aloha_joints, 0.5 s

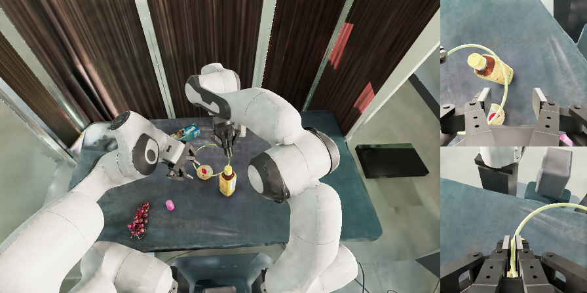R joints 19 25 6 -88 3 71 140, 439 -31 284, -64 -21 -74, -34 94 3, 5. L joints -18 -41 8 -158 -28 123 76, 335 100 325, 5 -49 -87, -87 40 -28, 45. Camera -113 -12 1111, 57 1 -82, 2 -100 -1
[-0.306, -0.719, 0.132, -2.752, -0.483, 2.145, 1.329, 0.53, 0.338, 0.435, 0.108, -1.530, 0.047, 1.232, 2.447, 0.06]

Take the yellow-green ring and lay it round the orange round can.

[-0.308, -0.704, 0.134, -2.741, -0.482, 2.144, 1.326, 0.53, 0.335, 0.431, 0.116, -1.536, 0.045, 1.235, 2.450, 0.00]
